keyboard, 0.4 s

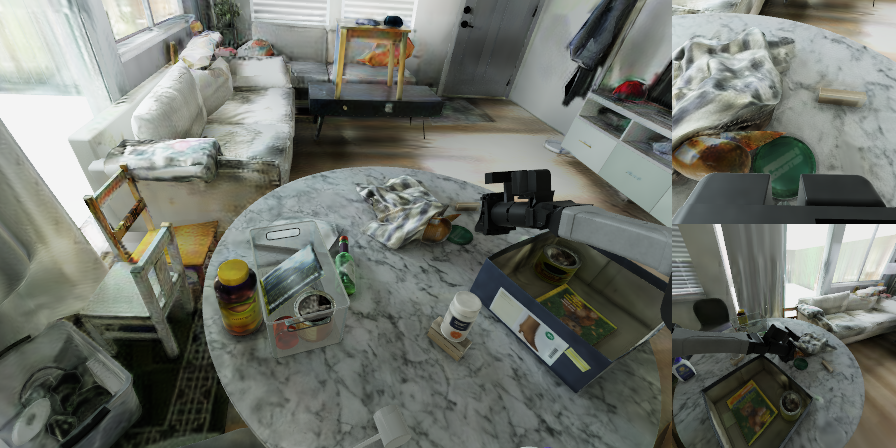R 409 526 659, -17 58 80, 98 0 22, 0. Camera 604, 4 63 78, 100 -6 0

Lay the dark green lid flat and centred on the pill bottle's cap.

> a7 f17 w33
